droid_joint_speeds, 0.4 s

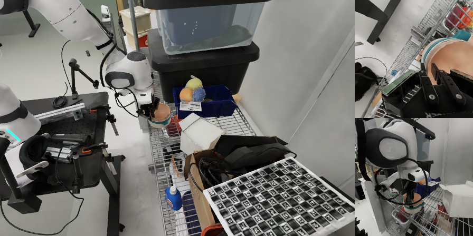R joints -1 32 3 -124 2 160 48, 576 31 74, 7 5 -100, 75 65 8, 20. Camera 613 -675 776, 9 69 -72, 99 -13 0

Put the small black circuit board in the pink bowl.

[0.01, -0.27, 0.01, -0.13, 0.01, -0.15, 0.03, 0.59]
